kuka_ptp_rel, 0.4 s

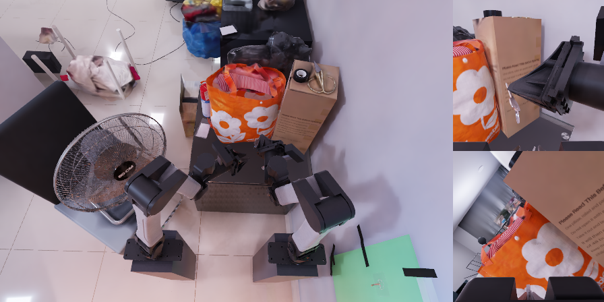R joints 23 96 22 74 25 49, 399 -131 296, 100 -5 0, -3 -65 -76, 5. L joints -37 107 33 72 19 0, 328 -69 257, 55 -83 -4, -83 -55 2, 21. Camera -119 4 1101, 49 0 -87, 2 -100 1

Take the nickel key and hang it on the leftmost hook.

R: GRIP(0.0)
L: PTP_REL {A1 -0.54, A2 0.69, A3 1.04, A4 -0.56, A5 -1.20, A6 0.43}
L: GRIP(21.7)
